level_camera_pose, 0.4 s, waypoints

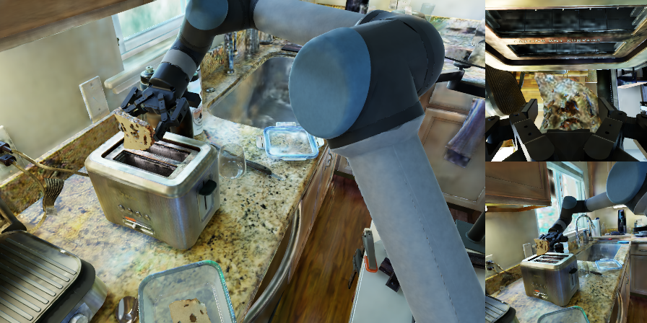R -210 365 553, -37 42 -83, 91 -1 -41, 73. Camera 628, 0 63 78, 100 0 0
R448591388463542417591499459073

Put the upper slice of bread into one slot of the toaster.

R447602388465544417592500461074
